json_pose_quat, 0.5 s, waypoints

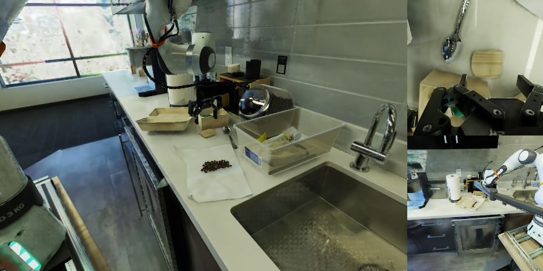R 652 155 61, 2 4 -100, -96 26 -1, 89. Camera 82 -434 418, 61 65 -46, 71 -70 -5
{"arm": {"position": [0.652, 0.155, 0.061], "rotation": [0.022, -0.607, 0.795, 0.011], "gripper": 0.089}}

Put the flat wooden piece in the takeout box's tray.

{"arm": {"position": [0.653, 0.150, 0.006], "rotation": [0.011, -0.606, 0.795, 0.009]}}
